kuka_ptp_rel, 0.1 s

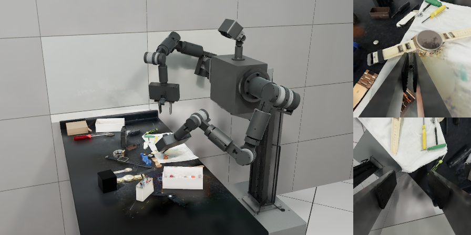R joints 18 99 143 51 -51 83 -7, 357 -132 153, -9 -14 -99, 82 -58 0, 50. L joints -111 -87 136 -107 -32 74 15, 437 63 19, 24 -68 -69, -94 -34 1, 5. Camera 946 1680 811, -32 -88 -34, -94 34 0

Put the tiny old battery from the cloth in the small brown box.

R: GRIP(50.4)
L: PTP_REL {A1 -1.89, A2 -0.83, A3 0.07, A4 0.65, A5 -0.31, A6 0.95, A7 -0.83}
L: GRIP(4.0)
